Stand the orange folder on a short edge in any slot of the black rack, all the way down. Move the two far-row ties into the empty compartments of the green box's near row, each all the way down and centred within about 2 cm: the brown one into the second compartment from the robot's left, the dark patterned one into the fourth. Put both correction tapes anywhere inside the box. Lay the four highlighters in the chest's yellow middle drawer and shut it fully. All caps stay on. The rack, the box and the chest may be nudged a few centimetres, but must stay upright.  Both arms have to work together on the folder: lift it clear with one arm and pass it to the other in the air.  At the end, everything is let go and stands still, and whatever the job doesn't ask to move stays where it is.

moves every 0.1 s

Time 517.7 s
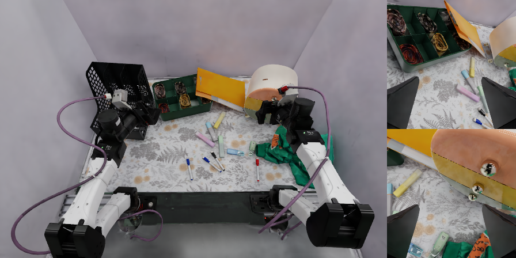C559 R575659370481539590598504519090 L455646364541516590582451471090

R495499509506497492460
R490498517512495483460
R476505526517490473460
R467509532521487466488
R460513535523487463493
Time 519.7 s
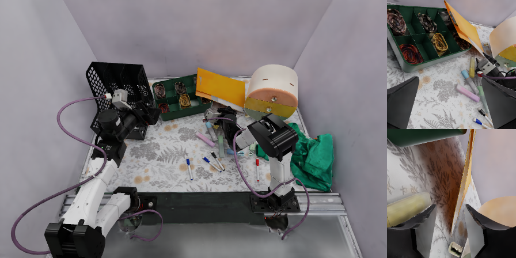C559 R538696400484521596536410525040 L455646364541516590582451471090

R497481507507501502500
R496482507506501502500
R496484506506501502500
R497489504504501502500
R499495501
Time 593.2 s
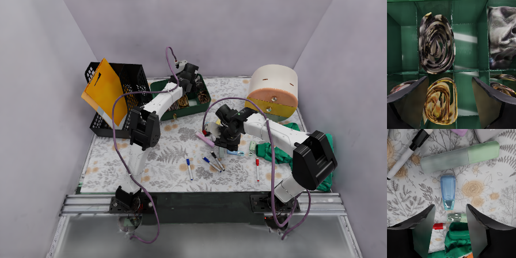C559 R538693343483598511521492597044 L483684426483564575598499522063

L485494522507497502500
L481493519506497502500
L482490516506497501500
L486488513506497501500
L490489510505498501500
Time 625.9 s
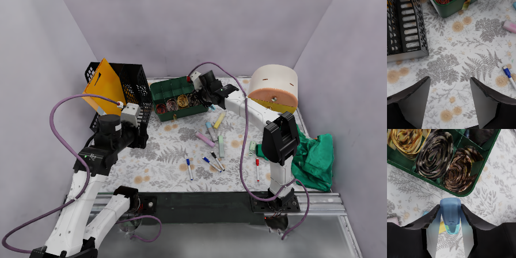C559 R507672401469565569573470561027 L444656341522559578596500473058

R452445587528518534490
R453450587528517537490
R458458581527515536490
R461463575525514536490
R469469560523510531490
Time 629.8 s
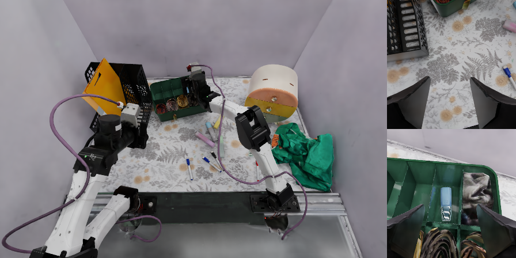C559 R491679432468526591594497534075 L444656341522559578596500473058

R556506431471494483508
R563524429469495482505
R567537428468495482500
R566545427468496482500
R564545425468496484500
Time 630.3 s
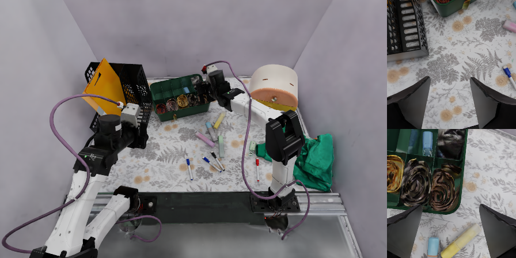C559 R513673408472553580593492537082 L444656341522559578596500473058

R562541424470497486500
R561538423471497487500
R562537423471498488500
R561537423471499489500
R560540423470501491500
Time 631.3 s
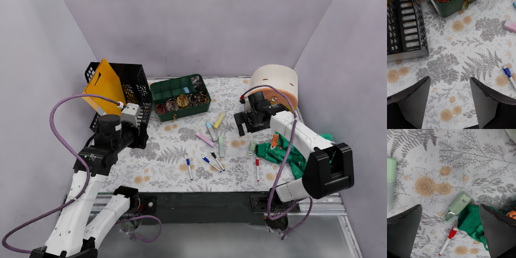C559 R561687359492590542596495528082 L444656341522559578596500473058

R517525471482502500500
R506519480486500500500
R501516483488498500500
R500516485489498500500
R500515485490498500500
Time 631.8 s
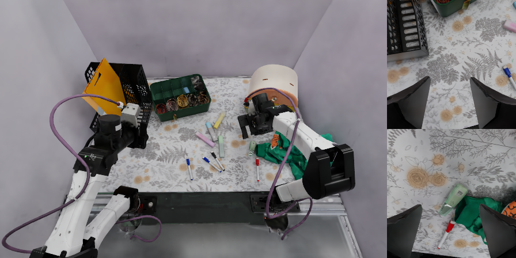C559 R564689356493592538597496525082 L444656341522559578596500473058

R500515486490498500500
R500515487490498500500
R500513490492498499500
R501509494494499499500
R501504497
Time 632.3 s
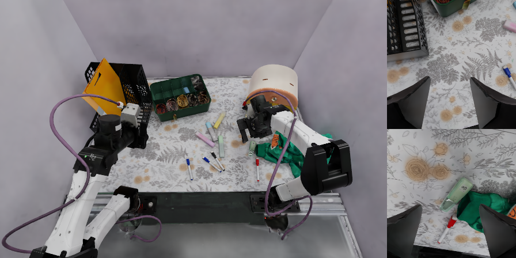C559 R563693353493595529596499528082 L444656341522559578596500473058

hold
R500499502
R500499502
R500499502
R500499502
R500499502
R500499502
R500499502
R500499502
R500499502
R499510507503501501507
R498521511505502501507
R498526508503502500506
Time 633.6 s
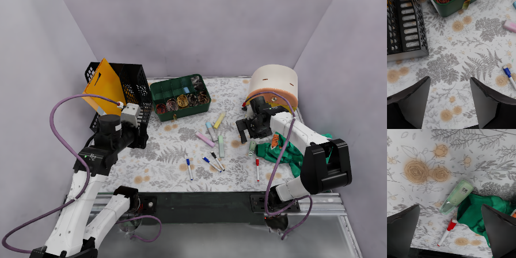C559 R563694353493595530596499528088 L444656341522559578596500473058

R499526504500502500500
R498519504499502500500
R498515504499502500500
R499515502497501499500
R499516500496501499500
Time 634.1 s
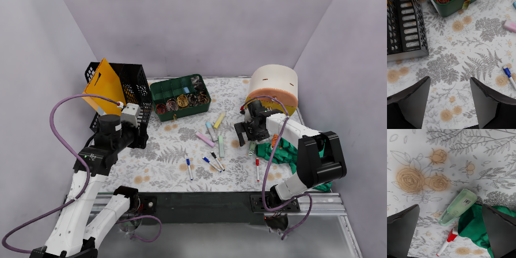C559 R563702353493596527596499527089 L444656341522559578596500473058

R499516499496501499500
R499515500496501499500
R499514501497501499500
R499513501496501499500
R499509502
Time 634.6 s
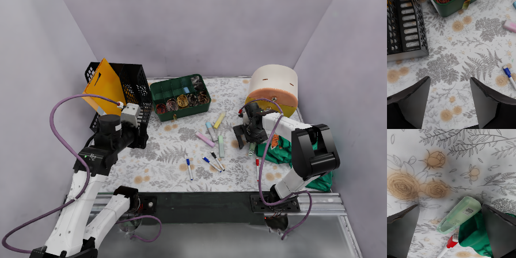C559 R564708352495598520596499527089 L444656341522559578596500473058

R498504503
R498503503
R498503503
R498503502500501500460
R498503503500501500460
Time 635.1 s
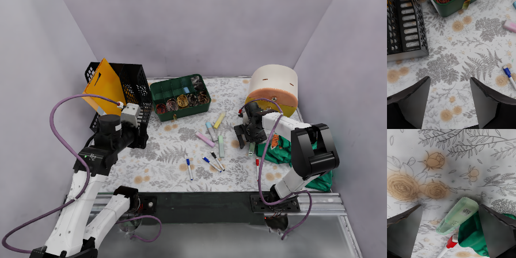C559 R564708353496598520596499527065 L444656341522559578596500473058

R499503502500501500460
R499503500500501500460
R499503500500501500460
R499503499499501500467
R499503499499501500471
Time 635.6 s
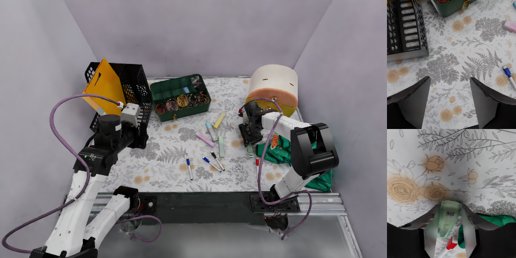C559 R564708353496598520596498527030 L444656341522559578596500473058

R500503499499501500471
R500502499499501500471
R500503499
R499503499
R499503499
R499503498
R500502499
R499502499
R499503499
R499502499
R500502499
R500502498
R500503499
R499503498
R499502498
R499503498
R500502499
R500503499
R500503498
R499502498
R499502499
R499489500505500501490
R498476502510499502490
R493469506514497502490
R488462511517494501490
R481463517518492500490
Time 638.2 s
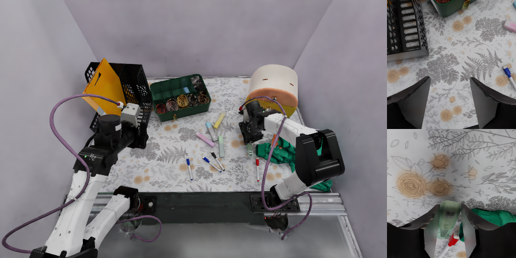C559 R562703355493595529596498528030 L444656341522559578596500473058

R479467519516491499490
R476466525517490498490
R473460532520490499490
R465452542523489500490
R459448548525489500490
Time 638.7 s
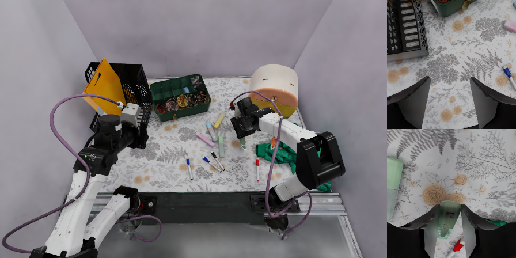C559 R553697360490591539592493538030 L444656341522559578596500473058

R450443556527490501490
R444443561527491502490
R441444563526493504490
R440444564526495505490
R440443566527498507490
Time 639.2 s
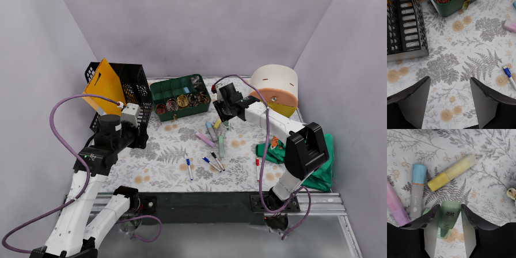C559 R529681382480577561588486546030 L444656341522559578596500473058

R438442566528499509490
R437442567528501511490
R437442567528502513490
R436443568529503516490
R435444567529504518490
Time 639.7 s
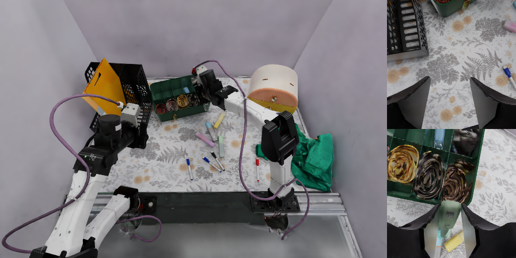C559 R505671406472556578588484544030 L444656341522559578596500473058

R434450567529505521490
R433454566530506523490
R440462559528506524490
R446466552527506523490
R459472539524505521490
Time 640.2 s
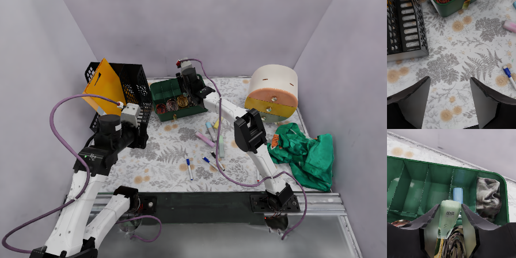C559 R481672429466529590592491537030 L444656341522559578596500473058

R468473530522504519490
R481482517517503515490
R489487510514503512490
R496500505511502509472
R499516503508502507473
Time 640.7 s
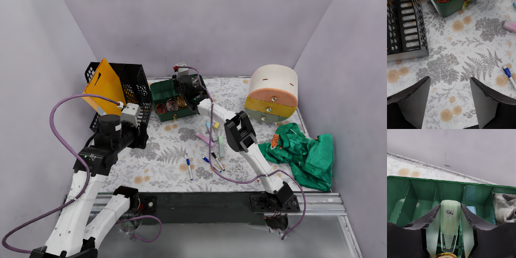C559 R474677434465514593593498536027 L444656341522559578596500473058

R501526501504502503474
R501530500501502501490
R502524499500502499514
R503521498498502498510
R503520498497502497510
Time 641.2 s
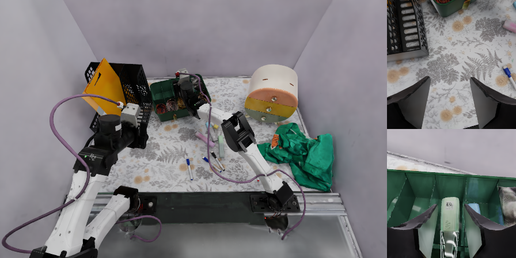C559 R474683435465511593594499535037 L444656341522559578596500473058

R502509498
R501494499
R501490499
R501490499
R500491499
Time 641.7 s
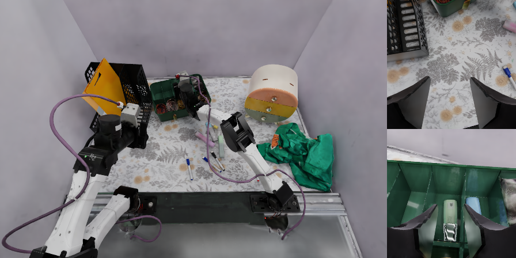C559 R475688435467514593594498534037 L444656341522559578596500473058

R500491498
R499491498
R499491499
R499491499
R499492499
R499492499
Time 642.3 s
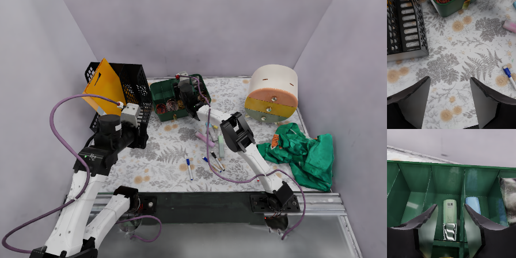C559 R475688434468514594594498533037 L444656341522559578596500473058

R499492499
R499492500
R499492500
R499492501
R499493501
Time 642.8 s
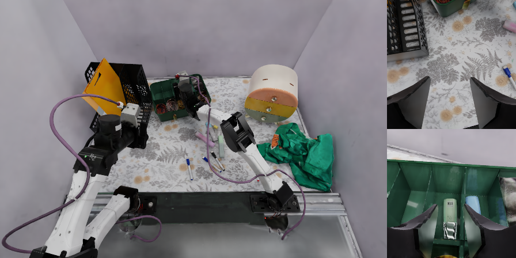C559 R475688434468514593594497533037 L444656341522559578596500473058

R499494501
R499495501
R499496501
R499496501
R499496501
R499496501
R499496501
R499496501
R499496501
R500496501
R500496501
R500497501
R500497501
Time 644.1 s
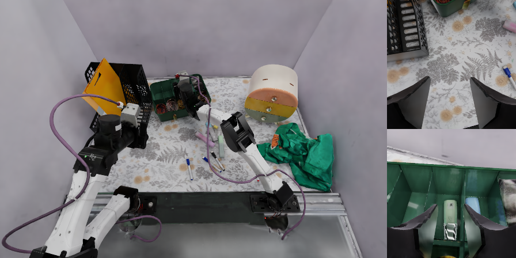C559 R475687434467513594594498533037 L444656341522559578596500473058

R500498501
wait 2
R503488494
R506477487499500500500
R522471476495502497500
R536470466491503495500
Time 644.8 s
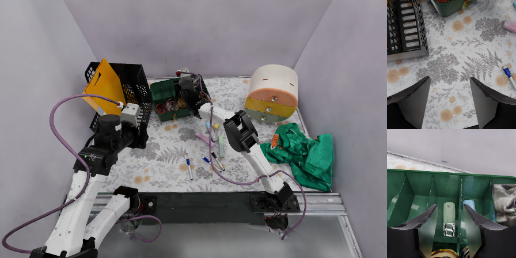C559 R477678431467513594594498533037 L444656341522559578596500473058

R554482458487505493500
R567498456484508491500
R576516455482509490500
R583529458481511489500
R587536459481513489500
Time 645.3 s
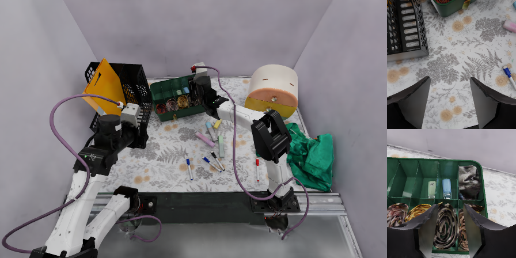C559 R499664413473524593596497528037 L444656341522559578596500473058

R586536457482513490500
R584533455484513492500
R583531454485514493500
R583530454487515495500
R583531454487516495500
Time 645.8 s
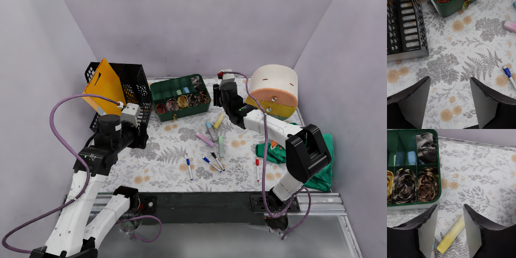C559 R529663397486534593599497516037 L444656341522559578596500473058

R584533453488517496500
R584534453489518497500
R584534454490519498500
R584535454491520499500
R580534458492521499500
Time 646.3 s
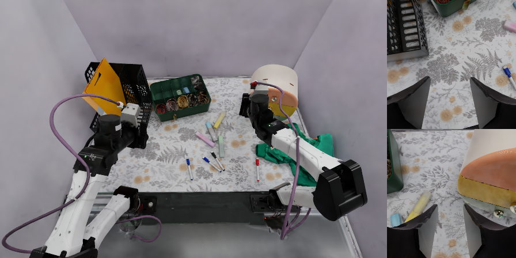C559 R556662382502534594600500498037 L444656341522559578596500473058

R577535461492522500500
R561535470491519499500
R549536477491516499500
R529537485489510498500
R518538489488507498500
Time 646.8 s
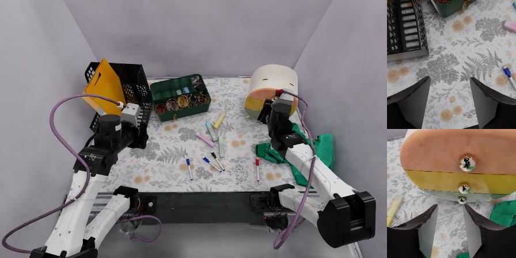C559 R578661373520531593597505478037 L444656341522559578596500474058

R510536492488504498500
R508536493488504497500
R508535493489504497500
R508535493489504497500
R507533494489503497500
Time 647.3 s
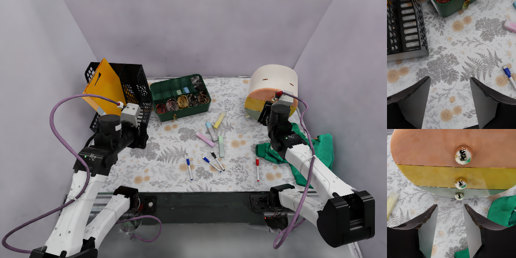C559 R579666372522534591597503476037 L444656341522559578596500474058

R506525496492502498500
R504512498496501499500
R502502499
R500497501
R499496501
R499497501
R499497501
R499496501
R499497501
R499497501
R499497501
R499497501
R504499513501502501500
R508500525502503501500
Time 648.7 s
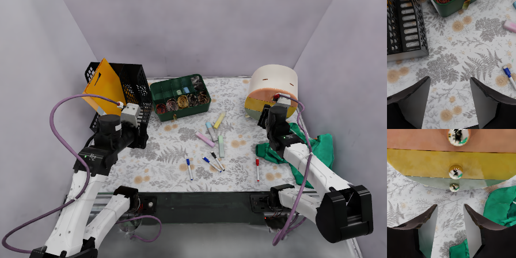C559 R581672371525540588596499473037 L444656341522559578596500474058

R512504533501504501500
R512503536501504501500
R508495533503502501500
R504490531504500501500
R503489527504499501500
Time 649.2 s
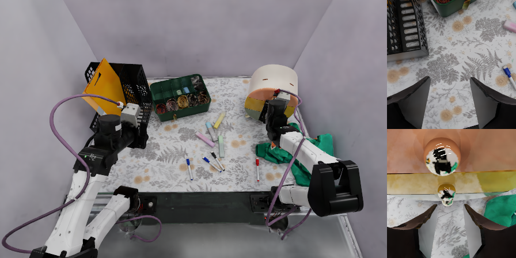C559 R586677380531543585594498467037 L444656341522559578596500474058

R502490525503498501500
R501491519502498501500
R498491514502497501500
R497491510502497500500
R497492508502497500500
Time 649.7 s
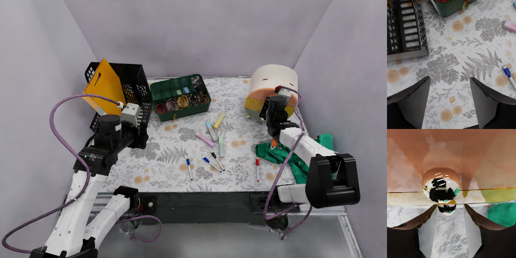C559 R587676384531543585594499466037 L444656341522559578596500474058

R497492508502497500494
R497493508502498500494
R498493508502498500488
R498496506501499500488
R499499503500499500488
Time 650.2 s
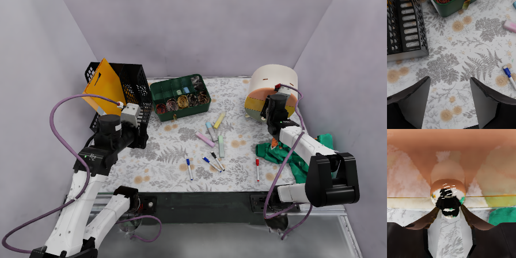C559 R586675386529542586595500468025 L444656341522559578596500474058

R500499501500500500488
R500499501500500500494
R500499501500500500494
R500499501500500500494
R500499500500500500504
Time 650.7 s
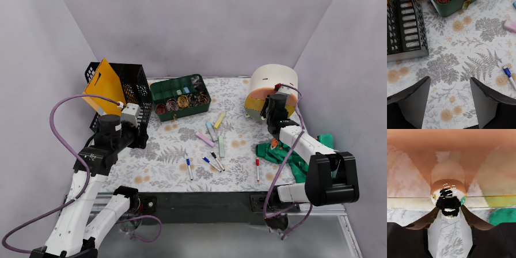C559 R586675386529542586595500468025 L444656341522559578596500474058

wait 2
R498501488
R496502477499502500500
R493503466
R492503456498503499500
R492504454498503499500
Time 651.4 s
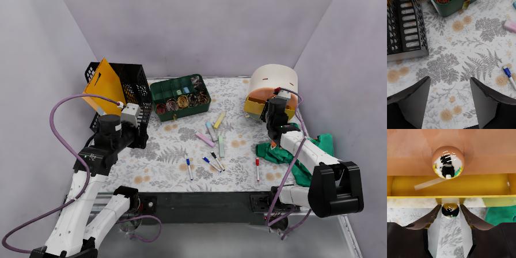C559 R584675379529543586595500469025 L444656341522559578596500474058

R493503455499503499500
R494504456499504499500
R495504456499504498500
R495504457500504498500
R496504458500504498500
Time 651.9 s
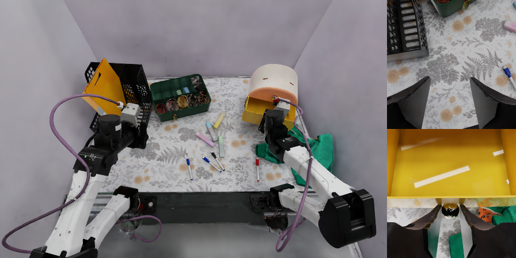C559 R580674366528544585595499469025 L444656341522559578596500474058

R497504462501504498500
R497503467501504498500
R496502474502503499500
R495501479502501500500
R498502486
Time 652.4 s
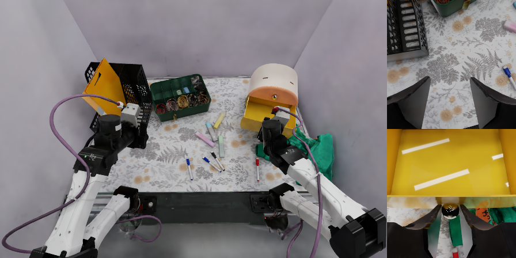C559 R576673355528542586595499469025 L444656341522559578596500474058

R500504491
R501505495
R501506495
R501505495
R501505495
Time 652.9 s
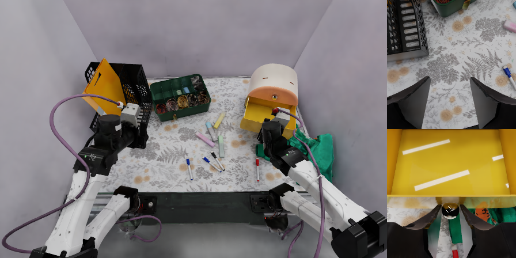C559 R576673354528542586595499470025 L444656341522559578596500474058

R501504496
R501502498
hold
R502500500
R502499501
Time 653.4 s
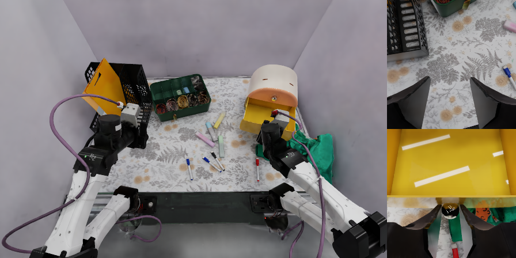C559 R576674353528542586595499470025 L444656341522559578596500474058

R502499501
R502499501
R502499501
R502499501
R502499501
R502499501
R502499501
R501499501501501500514
R501499501501501500514
R500499500500501500512
R499504498
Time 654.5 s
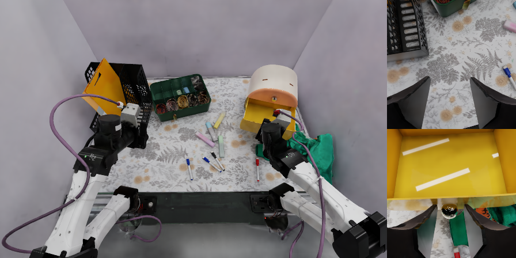C559 R577672354531538587594502466038 L444656341522559578596500474058

R498506497496498499500
R498506497496498498500
R498506497496497498500
R495498490502494501500
R491490484507491504500
R480485479506484502506
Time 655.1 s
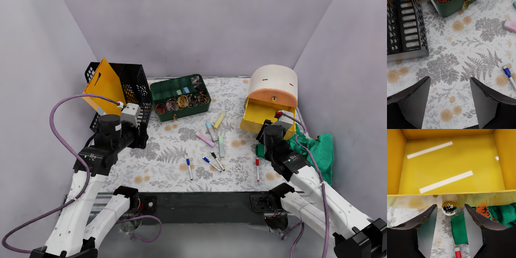C559 R576669352527534590595506469039 L444656341522559578596500474058

R471485479503477499506
R459494487493472492500
R453501493486469488500
R443503499482466485500
R435505503480464485500
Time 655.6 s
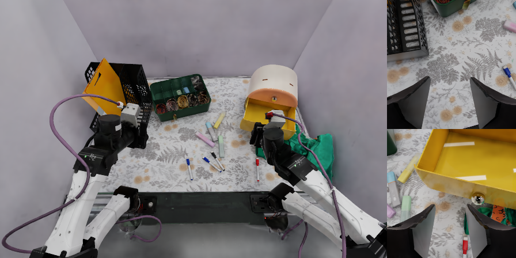C559 R561665348501539592600499499044 L444656341522559578596500474058

R428515506477462484500
R425522508475461485500
R422527510474461486500
R421530510475461488500
R420530510477462492500
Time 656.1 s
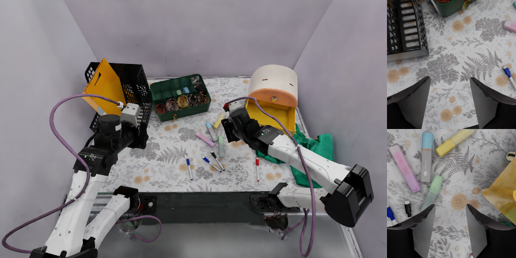C559 R534676355478569569590487542044 L444656341522559578596500474058

R421532511478463494500
R428535511480466497500
R434536510482468498500
R450529507486475500500
R462520506490481500500
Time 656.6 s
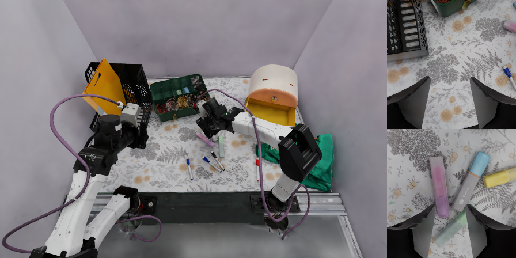C559 R512691363466584542571494570044 L444656341522559578596500474058

R477508500494488501500
R486499497497491502500
R491496494498494502500
R493496493498494502500
R493496494498495502500
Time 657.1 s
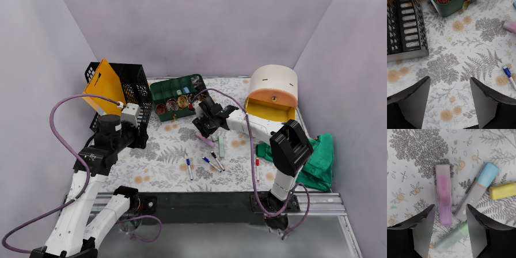C559 R509693364464585538568496573044 L444656341522559578596500474058

R493496494498495502500
R494496495499496502500
R495496497499497501500
R498498498
R499498500
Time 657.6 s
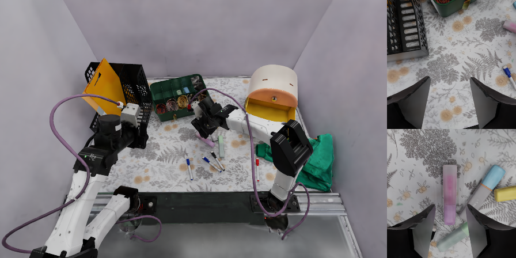C559 R507692362461585535565498576044 L444656341522559578596500474058

hold
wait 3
R498512503501502501500
R496523505502504501500
R497530503501504500500
R501537498499504498500
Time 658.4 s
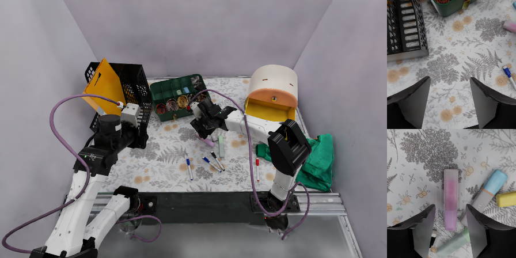C559 R505696363460585535564499577044 L444656341522559578596500474058

R503534496498503497500
R504528498498503498500
R504524500499503498500
R504524500498504498500
R505525499498503497500
